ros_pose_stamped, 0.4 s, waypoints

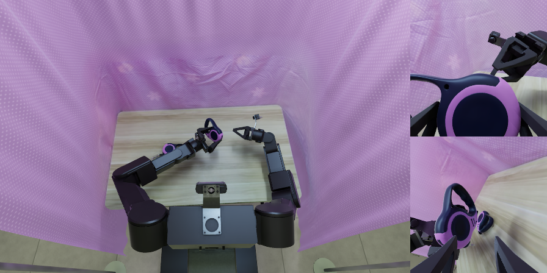R 523 -139 166, 32 94 -9, 46 -24 -85, 40. L 496 -32 172, 53 -85 6, -84 -53 -14, 80. Camera -146 16 1289, 49 0 -87, -1 -100 -1
right_pose: {position: {x: 0.5227, y: -0.1388, z: 0.1658}, orientation: {x: -0.735, y: -0.077, z: -0.284, w: 0.611}}
right_gripper: {position: 0.0403}
left_pose: {position: {x: 0.4957, y: -0.0321, z: 0.1718}, orientation: {x: 0.575, y: -0.374, z: 0.659, w: 0.307}}
left_gripper: {position: 0.0798}

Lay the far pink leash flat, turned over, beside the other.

right_pose: {position: {x: 0.5196, y: -0.1496, z: 0.1640}, orientation: {x: -0.743, y: -0.076, z: -0.291, w: 0.598}}
right_gripper: {position: 0.0419}
left_pose: {position: {x: 0.4842, y: -0.0316, z: 0.1489}, orientation: {x: 0.670, y: -0.343, z: 0.642, w: 0.147}}
left_gripper: {position: 0.0386}
